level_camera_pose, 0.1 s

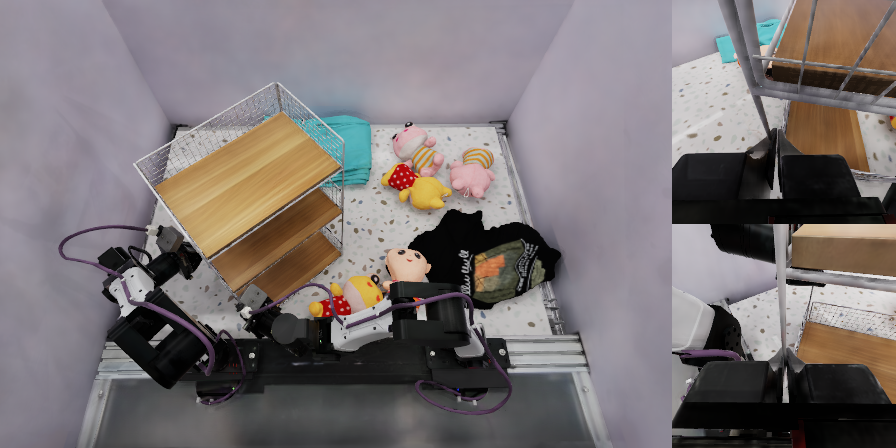R -229 846 240, -85 12 51, 52 1 86, 4. L -332 840 391, 62 18 77, 78 -1 -62, 4. Camera 980, -1 88 47, 100 1 0
R443711310415512551552501586004 L417710348562518577578499438004

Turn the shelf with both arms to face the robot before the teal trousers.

R446709314420512558559499581000 L423708353571513569570498429000
